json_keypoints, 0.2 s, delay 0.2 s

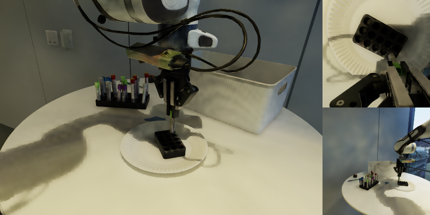R 428 -191 87, 0 0 -100, 40 92 0, 15. Camera -57 -355 346, 83 34 -44, 39 -92 3
{"arm": {"points": [427.6, -191.1, 206.9, 421.0, -207.4, 86.9, 434.9, -175.0, 86.9]}}

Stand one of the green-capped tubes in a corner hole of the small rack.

{"arm": {"points": [429.1, -191.6, 206.7, 425.2, -200.6, 86.7, 433.1, -182.2, 86.8]}}
